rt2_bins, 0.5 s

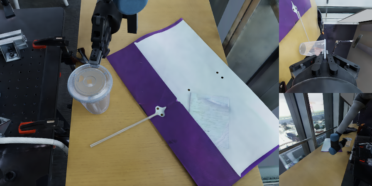R 468 15 125, -21 -98 0, 0 0 100, 7. Camera 543 -304 555, 4 46 -89, 100 -7 2

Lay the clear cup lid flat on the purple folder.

0 128 128 125 128 128 128 255
